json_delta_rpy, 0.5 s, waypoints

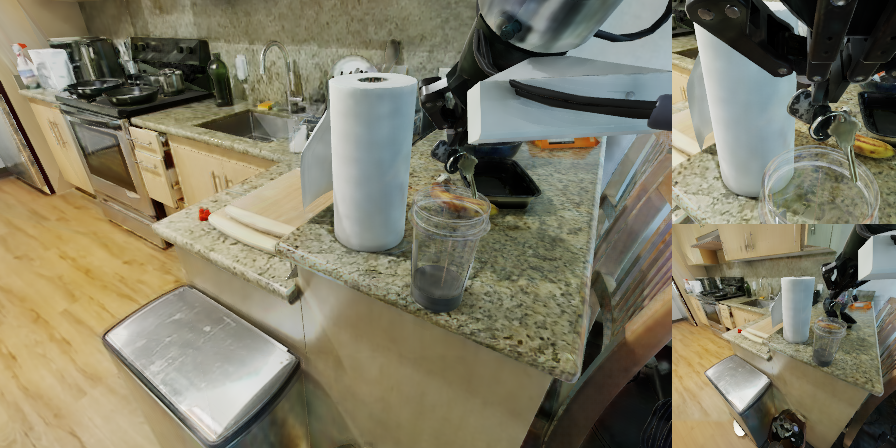R 505 224 245, 53 -36 -77, -57 -82 0, 8. Camera 259 585 378, 69 -50 -52, -60 -80 -2

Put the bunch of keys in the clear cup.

{"arm": {"position": {"x": 2.9, "y": -1.2, "z": -60.3}, "rotation": {"roll": 0.0, "pitch": 0.0, "yaw": -0.3}, "grip": 0.00}}
